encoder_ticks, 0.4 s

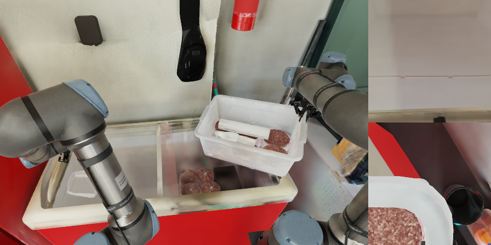R joints -107 -97 -98 -74 90 14, 473 -585 209, 0 -1 -100, -52 -85 1, 19. L joints -54 -114 -115 -30 104 127, 508 581 17, 0 30 -95, -100 0 0, 0. Camera -204 62 856, 74 -8 -67, -11 -99 0
831,939,928,1209,3069,2212,19,1429,746,743,1703,3236,3490,0

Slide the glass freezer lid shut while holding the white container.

846,952,917,1213,3046,2232,0,1443,737,754,1708,3237,3505,0
